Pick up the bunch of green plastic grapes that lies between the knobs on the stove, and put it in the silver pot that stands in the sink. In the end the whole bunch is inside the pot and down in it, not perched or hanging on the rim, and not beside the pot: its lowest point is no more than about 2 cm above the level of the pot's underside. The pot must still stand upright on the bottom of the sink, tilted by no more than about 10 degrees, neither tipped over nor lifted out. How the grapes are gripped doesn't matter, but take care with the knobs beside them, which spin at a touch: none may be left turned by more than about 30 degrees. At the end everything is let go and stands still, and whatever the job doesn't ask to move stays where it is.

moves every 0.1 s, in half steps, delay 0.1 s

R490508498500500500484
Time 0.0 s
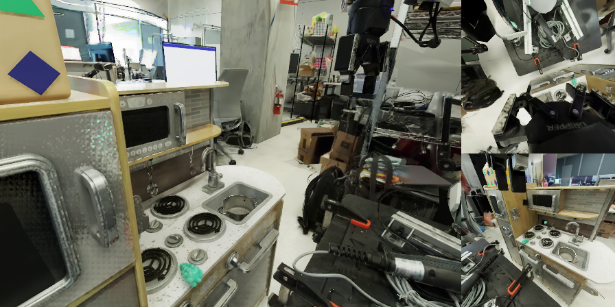C521 R564515366506599492418500442083e625409278

R479516495500500500484
R450540490500498502486
R423560484
R391588476501500504500
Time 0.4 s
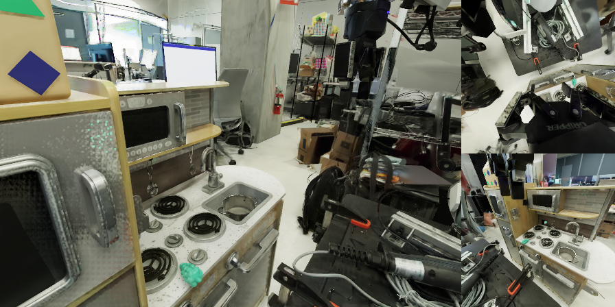C521 R562517365506599492419500441067e624409280

R372606471501500506500
R364620470
R362626473499500506500
R365628474499500506500
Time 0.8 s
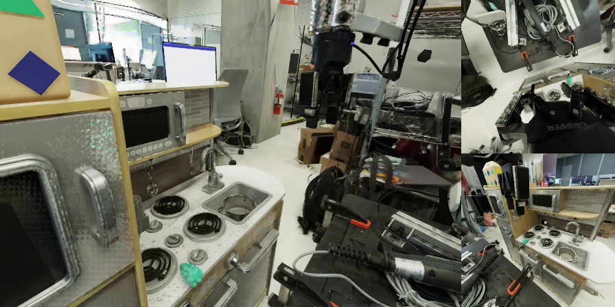C521 R545531361504600493420499440067e614408288

R363628479497500507500
R363630481499500506500
R362632483499500506500
R362636483499500508500
